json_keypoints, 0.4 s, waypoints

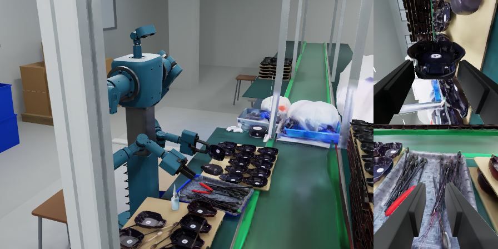R 376 -223 116, 86 1 -51, 1 -100 0, 22. L 326 178 83, 99 -4 -14, -14 7 -99, 50. Camera 850 -1618 913, -32 88 -34, 94 34 0
{"right": {"points": [272.7, -223.9, 176.4, 376.0, -202.3, 115.5, 376.3, -244.2, 115.5]}, "left": {"points": [207.0, 182.9, 99.9, 320.8, 180.5, 48.3, 330.5, 175.8, 117.6]}}

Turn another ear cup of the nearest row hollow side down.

{"right": {"points": [272.7, -223.6, 176.6, 375.9, -202.1, 115.5, 376.1, -243.9, 115.5]}, "left": {"points": [210.1, 182.0, 93.9, 327.3, 187.5, 64.8, 329.0, 163.6, 82.3]}}
